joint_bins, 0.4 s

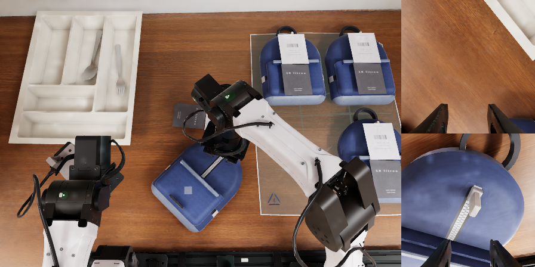R joints 42 119 101 -76 -9 59, 271 28 114, -16 8 -98, -32 -95 -3, 32. L joints 1 53 49 -68 -17 -48, 185 305 170, 27 30 -91, 79 -61 4, 32. Camera 59 55 896, 32 3 -95, 5 -100 -2

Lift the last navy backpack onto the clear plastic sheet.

142 125 127 129 137 84 102 130 129 129 128 130 131 88
